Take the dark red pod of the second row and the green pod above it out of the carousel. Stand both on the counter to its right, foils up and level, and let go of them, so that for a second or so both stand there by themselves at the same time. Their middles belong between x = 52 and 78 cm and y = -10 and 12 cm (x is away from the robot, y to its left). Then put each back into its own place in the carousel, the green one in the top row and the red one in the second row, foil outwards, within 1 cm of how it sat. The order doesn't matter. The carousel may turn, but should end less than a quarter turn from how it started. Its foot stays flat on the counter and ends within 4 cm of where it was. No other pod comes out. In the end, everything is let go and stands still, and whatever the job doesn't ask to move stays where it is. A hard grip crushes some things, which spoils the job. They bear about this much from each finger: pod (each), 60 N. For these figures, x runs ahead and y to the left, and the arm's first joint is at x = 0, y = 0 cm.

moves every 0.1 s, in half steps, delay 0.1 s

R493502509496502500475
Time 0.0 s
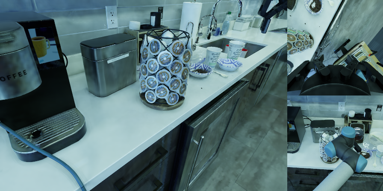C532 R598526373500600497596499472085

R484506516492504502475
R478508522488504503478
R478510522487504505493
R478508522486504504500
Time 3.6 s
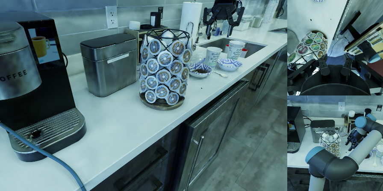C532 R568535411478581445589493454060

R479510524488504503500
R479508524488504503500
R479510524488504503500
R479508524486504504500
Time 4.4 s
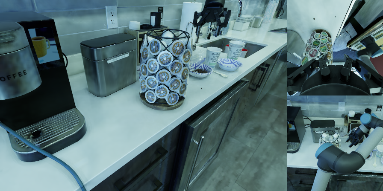C532 R561537420472572436586489451060

R476510523488504503500
R476510523488504503500
R478510522486504504500
R478510522486504504500
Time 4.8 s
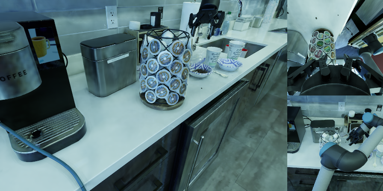C532 R557538425469566432585488449060

R482508517489504502500
R481510518489504502500
R478510518488504503500
R475512521484504505500
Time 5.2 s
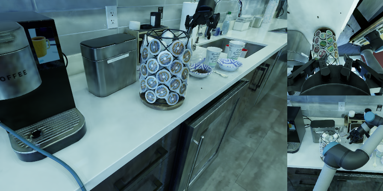C532 R554539428467562429584486448060

R474510520484504505500
R474512520486504504500
R476510519488504503500
R476512514486504504500
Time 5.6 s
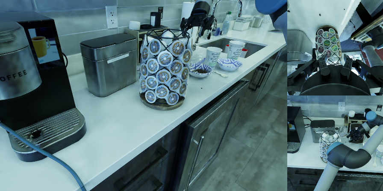C532 R550540432463555425583484447060

R477512511486504504500
R476512507486504504500
R479512508488504503500
R481510507488504503500
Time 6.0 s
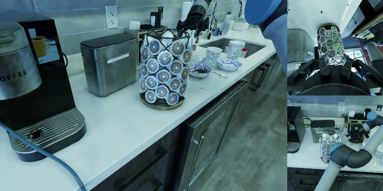C532 R546542434460547422582481446060

R481510507488504503500
R482508506490504503500
R488508503492502502500
R489508497494502501500
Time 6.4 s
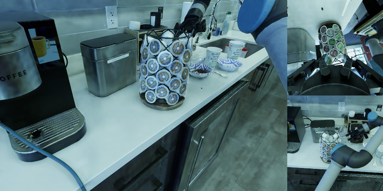C532 R543543435457542420581480445060

R490508494491502501500
R489508493492502502500
R489506493492502502500
R490506492494502501500
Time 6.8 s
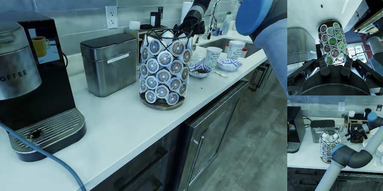C532 R542544435455539419581478445060

R491506493494502501500
R493506492494500501500
R491504493
R492504495496500500500
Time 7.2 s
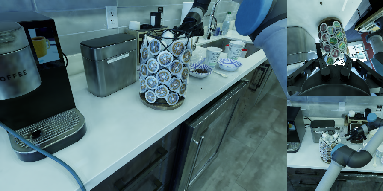C532 R540544434455536418581478445060

R492506495496502500500
R495506496494502501500
R494506494494502501500
R495502496
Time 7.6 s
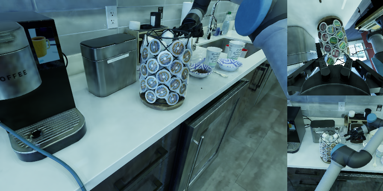C532 R539545433454534418580477445060

R495504496496502500500
R495502496
R492504495496500500500
R494502494496500500500
